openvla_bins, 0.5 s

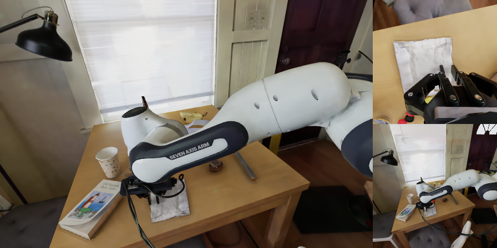R -114 269 613, 6 88 47, -99 11 -8, 24. Camera 536, -6 -88 -47

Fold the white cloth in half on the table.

127 128 129 129 128 129 1
